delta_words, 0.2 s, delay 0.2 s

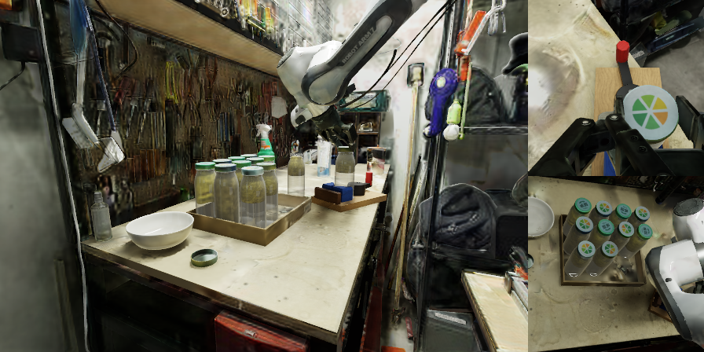R 264 73 847, 60 71 37, 53 0 -85, 50. Camera 262, 0 19 98, 100 1 0

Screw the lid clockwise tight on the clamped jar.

R near 2 tipnear 2 ccw 1 tipleft 3 open 25
